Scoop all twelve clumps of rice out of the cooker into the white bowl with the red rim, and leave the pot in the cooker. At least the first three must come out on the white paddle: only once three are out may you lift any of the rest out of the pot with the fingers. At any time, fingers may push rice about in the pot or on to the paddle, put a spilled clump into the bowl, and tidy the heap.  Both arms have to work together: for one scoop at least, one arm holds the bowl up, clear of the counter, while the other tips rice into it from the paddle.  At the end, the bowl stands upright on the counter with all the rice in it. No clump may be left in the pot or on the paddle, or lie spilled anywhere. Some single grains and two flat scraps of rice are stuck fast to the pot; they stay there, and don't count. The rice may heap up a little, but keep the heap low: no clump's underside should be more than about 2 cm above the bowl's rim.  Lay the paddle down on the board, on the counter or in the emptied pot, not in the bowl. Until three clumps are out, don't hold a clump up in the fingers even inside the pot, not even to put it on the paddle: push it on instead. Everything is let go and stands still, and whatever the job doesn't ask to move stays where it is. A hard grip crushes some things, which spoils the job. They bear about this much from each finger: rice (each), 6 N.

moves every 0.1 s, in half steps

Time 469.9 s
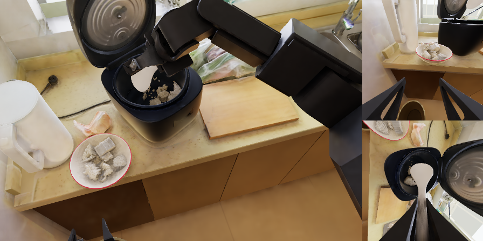C557 R488617367472585544449448569016e574586331 L444675284467524591594500534070e482664166

R532534449462576524490
R479510442466562524490
R465496440464562523490e487464502
R462484452463566512490e465414505
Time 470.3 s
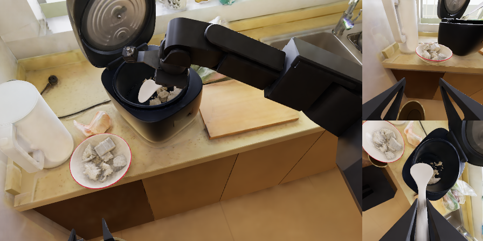C557 R491625356480595525515478596016e577590330 L444675284467524591594500534070e482664166

R460466459467566505490
R445456467469572499490
R437464465462572495490e399392483
R459472490485540494490
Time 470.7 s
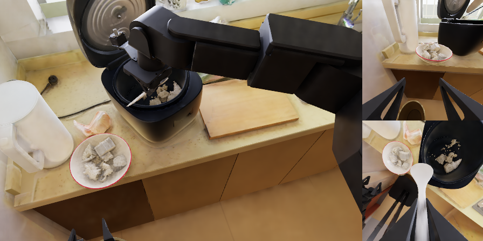C557 R482620347488599505559503580016e565574330 L444675284467524591594500534070e482664166

R485474515505512497490
R504490514
R503494511
R504494509
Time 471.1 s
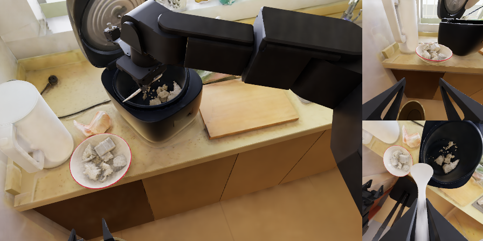C557 R480618348489599507562501579016e562570329 L444675284467524591594500534070e482664166

R504494507
R503496505
R501496504
R501494504
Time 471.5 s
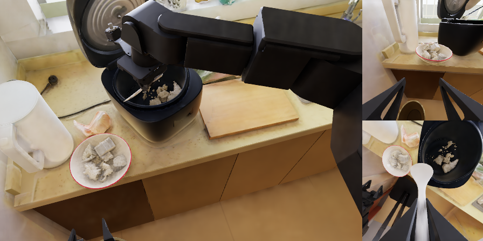C557 R481618349489599507562501578016e562570329 L444675284467524591594500534070e482664166

R501494502
R499494502
hold
hold
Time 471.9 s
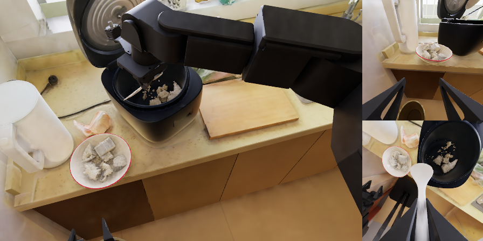C557 R481618349489599508563501578016e562570329 L444675284467524591594500534070e482664166

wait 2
R524518534499510498490
R547538568497520495490
R560570580496528493490
R560596567494530492490e511526505
